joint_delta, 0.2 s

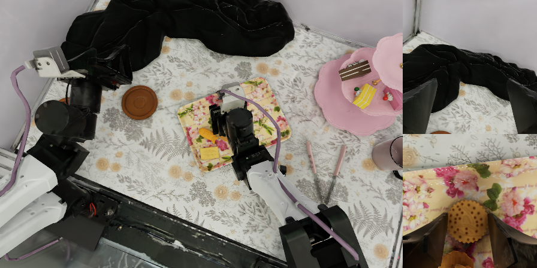R joints 40 117 60 24 4 2, 385 22 24, 67 50 -55, 60 -80 0, 50. L joints -14 56 24 38 -27 -21, 351 299 258, 96 26 10, 20 -90 39, 86. Camera 153 2 765, 19 8 -98, 36 -93 0

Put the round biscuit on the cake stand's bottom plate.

R500492503490500500458
